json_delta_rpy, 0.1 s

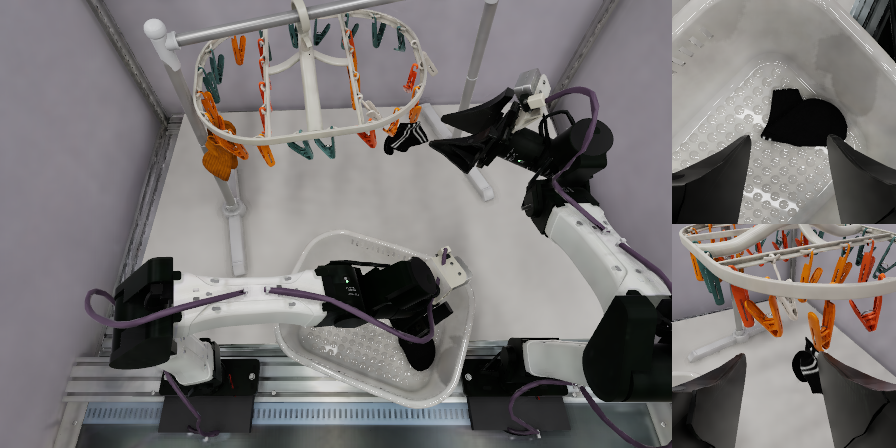R 348 -153 357, 42 89 17, 90 -43 2, 53. L 104 -110 145, 26 -65 -72, -91 -42 6, 59. Camera -113 10 856, 49 4 -87, 0 -100 -4

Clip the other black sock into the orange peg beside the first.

{"right": {"position": {"x": 0.4, "y": -0.1, "z": -0.8}, "rotation": {"roll": 0.1, "pitch": 0.4, "yaw": 0.2}}, "left": {"position": {"x": -0.3, "y": -3.2, "z": -8.7}, "rotation": {"roll": 0.8, "pitch": 0.3, "yaw": -0.2}, "grip": 0.67}}
